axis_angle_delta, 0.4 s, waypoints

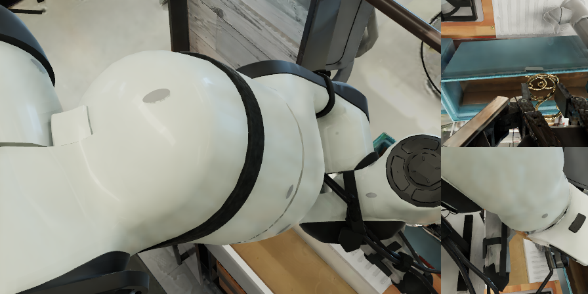R 721 -208 326, 42 1 -91, -4 100 -1, 34. Camera 306 -251 1033, 30 38 -87, 79 -61 0

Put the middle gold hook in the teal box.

position: 4.6 0.5 -0.8; rotation: 0.42 -0.45 0.79 1.2; gripper: 0.0
